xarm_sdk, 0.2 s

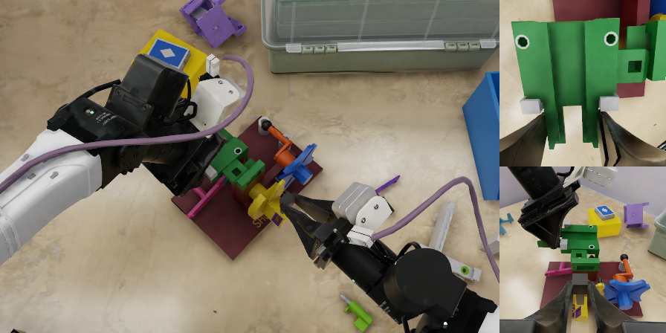R 214 -46 190, 71 71 -1, 71 -71 1, 15. L 295 104 125, 31 -37 -88, -72 -69 4, 52. Camera 1 1 849, 38 1 -93, 0 -100 -1
right.set_servo_cartesian([214.5, -46.0, 190.2, 133.7, -89.4, 91.4])
right.set_gripper_position(146)
left.set_servo_cartesian([295.4, 104.4, 125.2, 177.5, -28.5, -45.1])
left.set_gripper_position(491)

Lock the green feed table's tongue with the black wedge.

right.set_servo_cartesian([215.5, -45.8, 194.2, 16.8, -89.5, 208.3])
right.set_gripper_position(0)
left.set_servo_cartesian([302.0, 104.8, 130.3, 179.9, -30.1, -45.3])
left.set_gripper_position(107)
